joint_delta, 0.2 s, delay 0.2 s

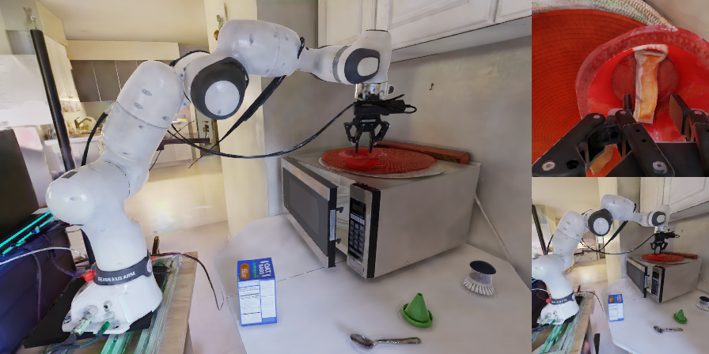R joints -12 37 36 -64 -11 103 -54, 728 182 380, 6 21 -98, -96 28 0, 41. Camera 279 -616 551, 14 95 -28, 99 -16 -5

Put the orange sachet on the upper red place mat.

R471497510413518586476499
